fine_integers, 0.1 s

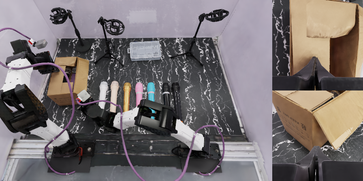R 228 283 92, 69 73 -5, 73 -69 1, 0. L 379 420 155, 64 -13 -75, 9 -97 24, 0. Camera -131 -17 834, 49 2 -87, 1 -100 -2
22752,28342,9174,-17919,-7791,-17073,0,37888,41999,15521,27553,2437,9907,0

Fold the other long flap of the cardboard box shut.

25422,28820,9318,-18051,-7696,-17161,0,37347,41929,14550,27756,2492,9413,0
